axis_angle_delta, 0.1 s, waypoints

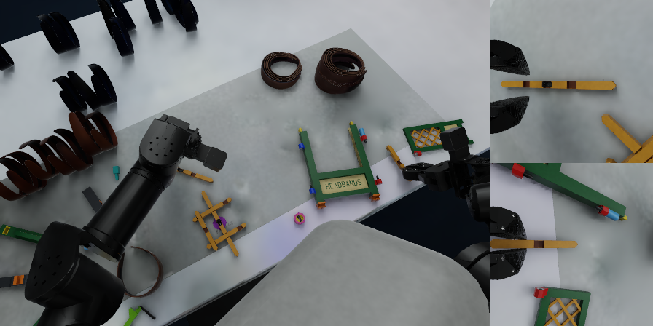R 236 -566 28, 50 -3 -87, -5 -100 0, 11. L 557 66 53, 18 18 -97, -70 72 0, 30. Camera 165 21 872, 34 -17 -93, -44 -90 0

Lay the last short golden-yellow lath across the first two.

right position: -0.2 0.5 0.7; rotation: 0.86 -0.22 -0.47 0.2; gripper: 0.0
left position: 0.0 0.0 0.0; rotation: 0.23 0.59 -0.77 0.6; gripper: 3.0
